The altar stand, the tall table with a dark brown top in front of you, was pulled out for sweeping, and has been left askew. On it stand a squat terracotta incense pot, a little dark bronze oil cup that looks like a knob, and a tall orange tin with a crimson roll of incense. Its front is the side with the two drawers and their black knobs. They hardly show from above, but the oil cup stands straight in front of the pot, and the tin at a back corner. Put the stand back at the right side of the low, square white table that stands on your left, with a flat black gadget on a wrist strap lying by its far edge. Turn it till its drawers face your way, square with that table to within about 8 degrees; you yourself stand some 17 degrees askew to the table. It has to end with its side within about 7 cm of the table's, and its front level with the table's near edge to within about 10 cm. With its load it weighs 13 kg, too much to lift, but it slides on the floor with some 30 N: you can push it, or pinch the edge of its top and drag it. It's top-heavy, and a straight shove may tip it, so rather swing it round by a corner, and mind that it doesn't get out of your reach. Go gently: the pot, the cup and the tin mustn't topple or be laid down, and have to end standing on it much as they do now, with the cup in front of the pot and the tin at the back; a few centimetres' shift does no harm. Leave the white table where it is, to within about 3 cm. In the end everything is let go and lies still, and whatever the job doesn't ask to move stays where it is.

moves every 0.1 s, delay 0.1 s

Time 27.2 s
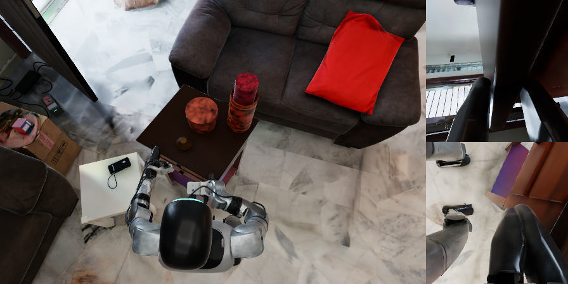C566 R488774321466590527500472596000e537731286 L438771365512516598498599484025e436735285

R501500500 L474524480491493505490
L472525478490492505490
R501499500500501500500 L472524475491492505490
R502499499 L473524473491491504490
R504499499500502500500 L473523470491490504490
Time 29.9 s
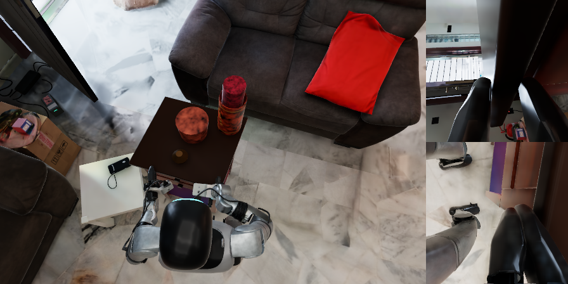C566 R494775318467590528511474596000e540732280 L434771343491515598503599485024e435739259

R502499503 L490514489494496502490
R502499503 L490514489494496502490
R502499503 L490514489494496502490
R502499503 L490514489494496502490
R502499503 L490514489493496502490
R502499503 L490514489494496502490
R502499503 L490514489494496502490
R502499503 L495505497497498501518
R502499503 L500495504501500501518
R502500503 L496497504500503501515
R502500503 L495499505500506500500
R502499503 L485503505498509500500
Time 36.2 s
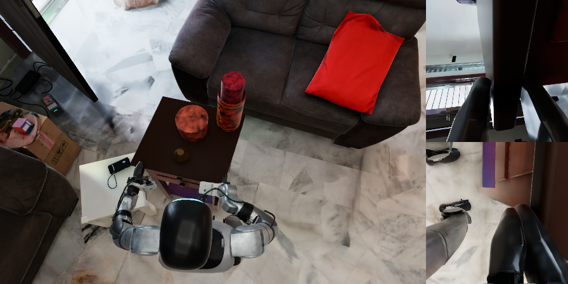C566 R501775321470589534514468594000e544731278 L422771348515515598497599485025e425733271

R499502497 L483516483493495504490
R500502497 L483517480492495503490
R501502496498499500500 L484516477492494503490
R502501496498498500500 L485516474492493503490
R503501496498497499500 L486515472493492503490
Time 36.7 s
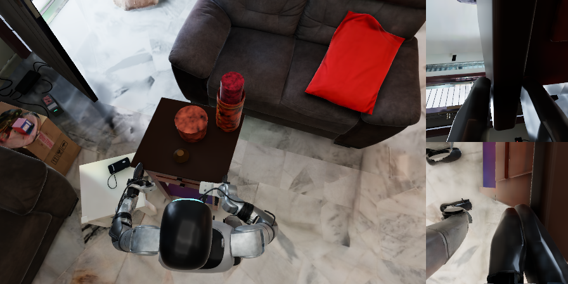C566 R501775320470589533513469594000e545731278 L422771345514515598497599485024e425733269

R503501496498497499500 L486514471493491503490
R503500497498497499500 L487514470493491502490
R503500497 L489514469493490502490
R503499498499497500500 L490515468493490501490
R503499498500497500500 L491514468493490501490
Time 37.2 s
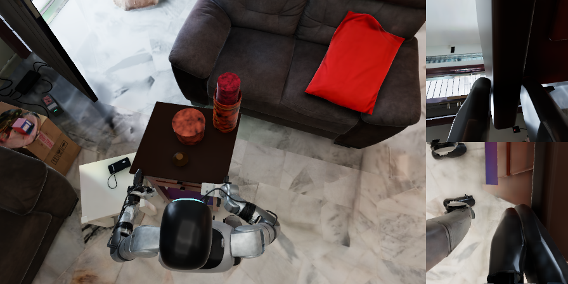C566 R503775319470591530509472596000e546730278 L422771338507516599498599484024e425733260

R504499499500497500500 L492514468493491501490
R504499499500497499500 L493514468493491501490
R504499499 L493514468493491501490
R504499499499498499500 L494513468493491501490
R504499500499497500500 L495513468493491502490
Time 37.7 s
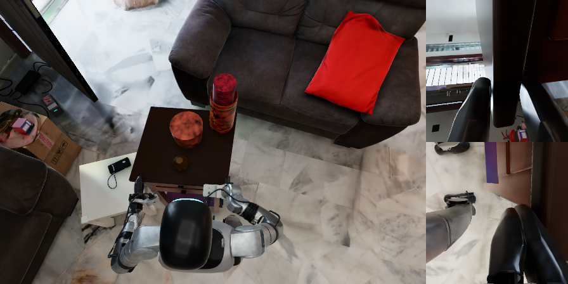C566 R505775318470591527505473596000e548729278 L423771330498516599500599484024e427733251

R504499499499497500500 L495513467493491502490
R504499500500497499500 L496513467493492502490
R504499500 L497513467493492501490
R504499501500498499500 L498513468494492501490
R503499501 L498513469494492501490
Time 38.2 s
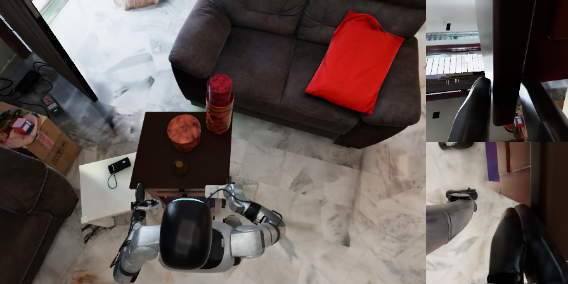C566 R507775317470592524501475597000e550728278 L424771323490516598502599484024e430732244

R502499501500498500500 L497513474493494501490
R502499502 L497513477493495501490
R502499502 L497513478493496501490
R502499502 L497511482494496501490
R501499502 L497509485495497501490
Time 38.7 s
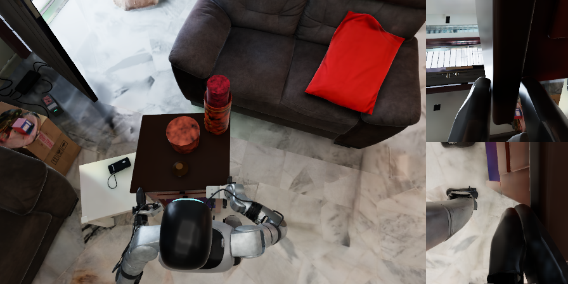C566 R508775316470592523498475597000e551727278 L425771319485516598502599484024e432732241

R501499502 L497508487495497501490
R501500501500500500500 L497506489496498501490
L497505491497498501490
L497505492
L497505491497498501490
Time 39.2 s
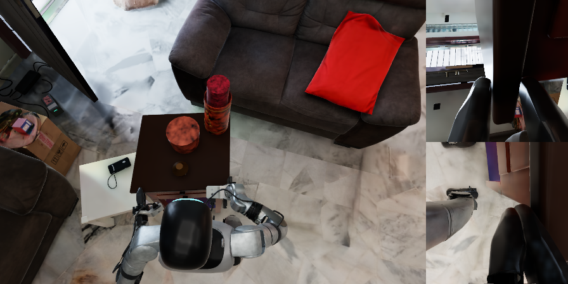C566 R508775316469592523498475597000e551727278 L425771319485517597502599483024e432732241

L497505491497498501490
L497505491498498501490
L497505491497498501490
L497505491497498501490
L497505491497498500490
L497505491497498500490
L497505491497498501490
R500494509504500500500 L488505491497496502490
R499488517509500500500 L478506491497493504490
R499484523512501500500 L475507489496492504490
R499481528514501500500 L472507487495490505490
R499478533516501500500 L470507487495489506490
R499476537519501501500 L467507486494488507490
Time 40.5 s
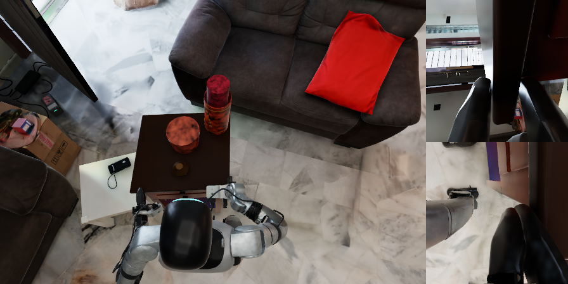C566 R508775316470593522497476597000e551727278 L425771319486516598502599484024e432732241

R499475540520501501500 L466507485494487507490
R499473544521502501500 L465507485494487507490
R498474546519501500500 L466507485494486507490
R498475548518501500500 L467507485494485507490
R497476550518500501500 L468508485494484508490
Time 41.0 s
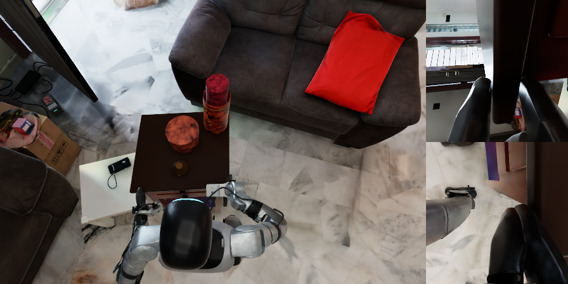C566 R508774319470593523496475597000e551726280 L424771319485516598503599485024e433732241

R495476551517499501500 L468508485493484508490
R493477549515499501500 L469508484493484508490
R492478548514499501500 L470508484493484507490
R491478547514498502500 L471508483493485507490
R490479545513498502500 L473509483493485507490
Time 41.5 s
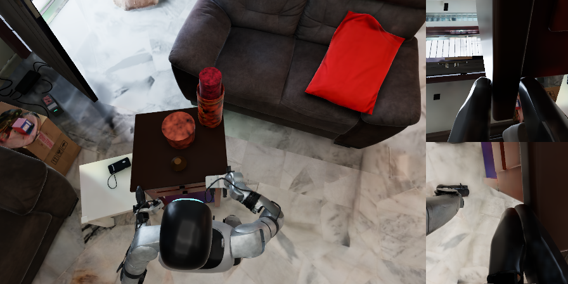C566 R507773327471593523493474596000e548725286 L423771321477516596504599485024e435734242

R489479544513497502500 L474509483493485507490
R487479543513497502500 L474509483493485507490
R485479542513497503500 L474510482492485506490
R484479542513497503500 L475510482492486506490
R483479540512496503500 L476510481492486506490
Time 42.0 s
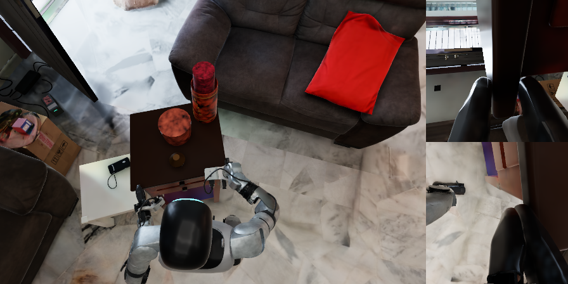C566 R506773335471593521489475596000e545723292 L422771322470515594504599485023e438735243

R482479539512496504500 L477511481492486506490
R483480535512497504500 L477511480492487505490
R483480531513498504500 L477511480492488505490
R489487520509499503500 L484507486494492504490
R494493512506499502500 L489504491496494503490
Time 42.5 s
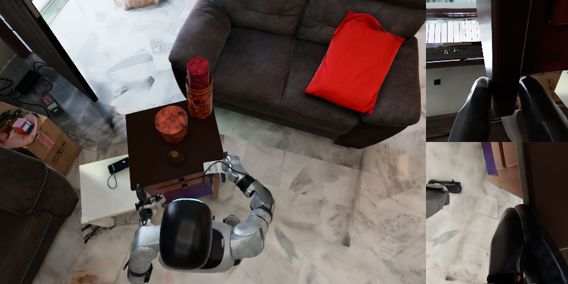C566 R505773341472594520486475596000e541721296 L422771323465515592504599485023e439737244

R495497506503499501500 L493502494498496503490
R494497505503499501500 L493502495498497502490
R496499502502500501500 L496500497499498502490
R497501499501500501500 L498499498
R498502497500500500500 L499498499500499501490
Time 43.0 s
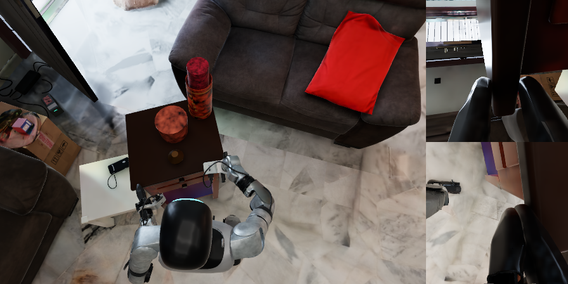C566 R505774341471594520486475596000e541721296 L422771323464515592504599485023e439737244

R499502496499500500500 L500498500
R500503494498499500500 L501497501501500501490
R501504493497499500500 L502497502
R501505491496499500500 L503496503502501500490
R500506490495499500500 L504495504
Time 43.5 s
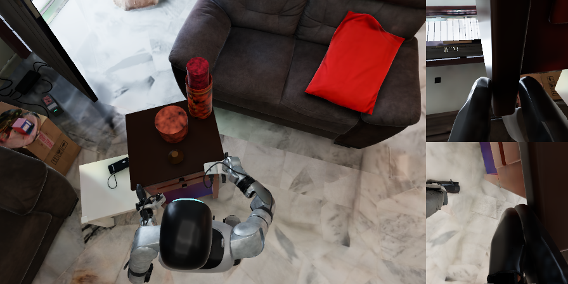C566 R506774341472594521487474596000e542721295 L422771323464516592504599485023e440737244

R500505490496499499500 L505495505
R499504492497499500500 L504495504
R498503493497499500500 L504495504
R498502495 L504495505
R498501495 L504495504
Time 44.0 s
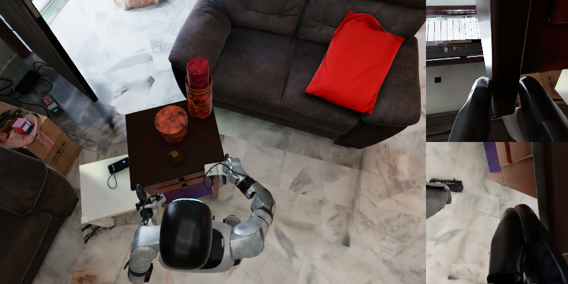C566 R507776339473594520487476596000e542722295 L422771323463515592504599485023e440737244

R497501495 L504495504
R497500496 L504495504
R498500498 L504495504
R498500499 L503495504
L503495504
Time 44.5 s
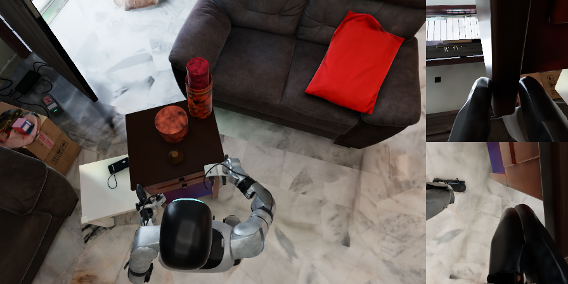C566 R506776338473595518487478597000e542722295 L422771323463516592504599485023e440737244

L503495504
L504495504
R507498493500500500540 L499494504502500501540
R515497486500500500540 L495492505502499502540
R522495478500500500540 L497494498501499502540
R523493475501500501540 L501502487498499501526
R517493480501500501534 L504503486498500500512
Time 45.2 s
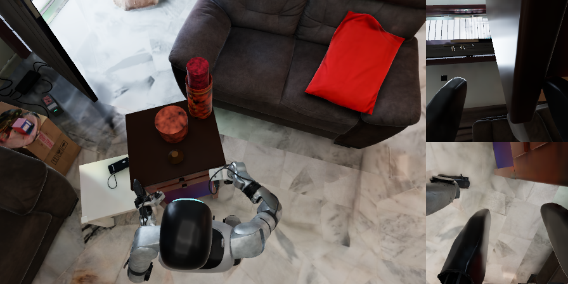C566 R513775332473595517487479597052e548721290 L421767324463511592502599489069e439737244

R514493483501499502518 L505504481
R514494484501500501505 L507504478
R516495484 L507505477
R511495489 L508504482
R509496493 L506504484
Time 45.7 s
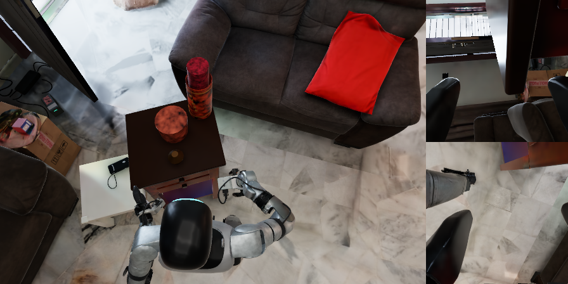C566 R521773324473595517486479597077e556720282 L422767317462510592501599489077e440734239

R506498495 L505504484
R506499496 L504505486
R506499496 L504505487
R506499496 L503506488
R505499496 L503506488497500499500
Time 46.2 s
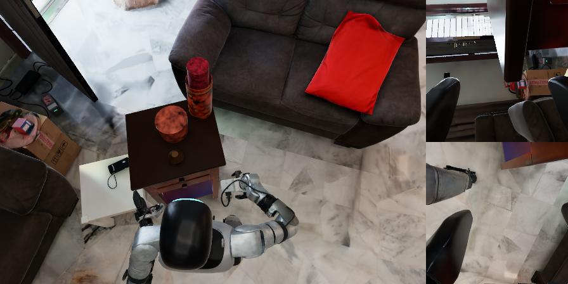C566 R522773322472594517486478597077e559718279 L423767313462510592501599490077e441733236

R505499497 L503506488497500499500
R505500497 L503506488497499499500
R504500498 L503506490497500498500
R503500499 L503506493497500498500
R503500499 L503506494497500498500
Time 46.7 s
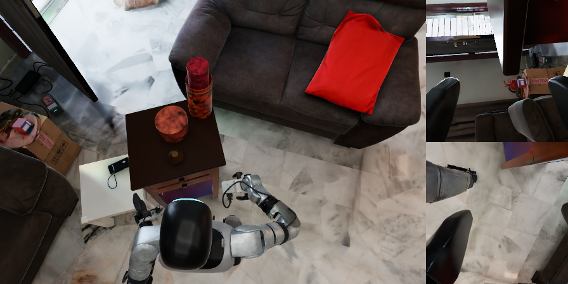C566 R523772321472594517486478597077e559718278 L423767311462510592500599490077e441732235

R503500499 L502506494497499499500
R503500499 L502506494497499499500
R502501500 L501505495
L501504497
L501502498
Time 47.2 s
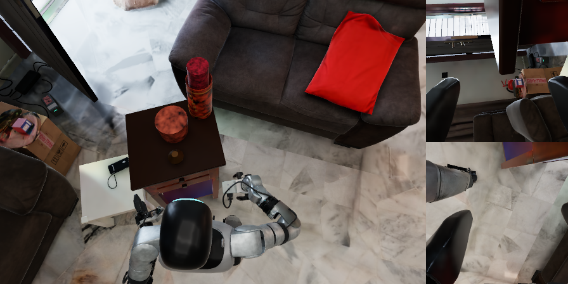C566 R524772321472594518487478597077e560718278 L424768310462511592502599488077e442731234

hold
hold
hold
hold
hold
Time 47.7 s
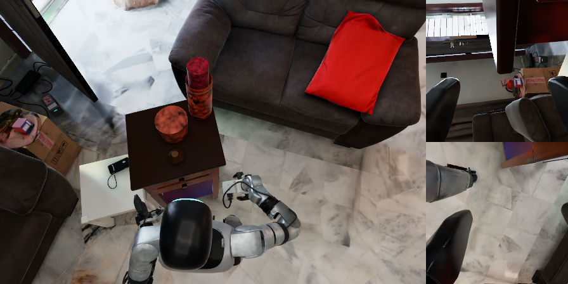C566 R524772321472594518487478597077e560718278 L424768309462512592502599488077e442731234

hold
hold
hold
hold
hold
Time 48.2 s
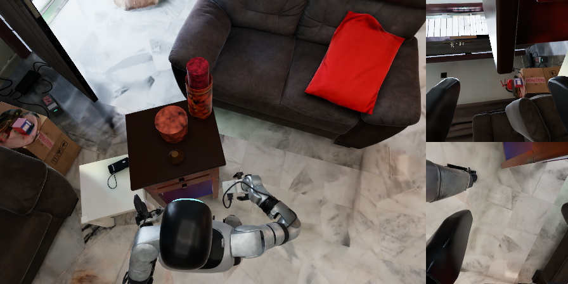C566 R524772321472594518487478597077e560718278 L424768309462512592502599488077e442731234

hold
hold
hold
hold
hold
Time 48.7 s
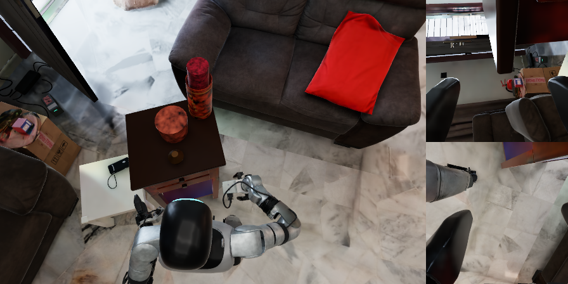C566 R524772321472594518487478597077e560718278 L424768309462512592502599488077e442731234

done
